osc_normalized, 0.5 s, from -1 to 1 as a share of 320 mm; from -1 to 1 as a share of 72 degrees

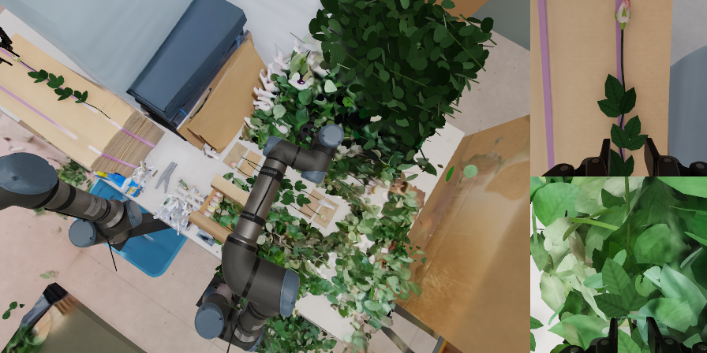R 813 -293 157, 10 3 -99, 99 -7 10, 29. L 435 748 433, 0 3 -100, 100 -2 0, 34. Camera 485 -245 1186, 10 6 -99, 54 -84 0

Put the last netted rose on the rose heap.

[-0.111, -0.015, -0.010, 0.004, 0.011, -0.448, 0.22, 0.000, 0.000, 0.000, 0.000, 0.000, 0.000, 0.22]
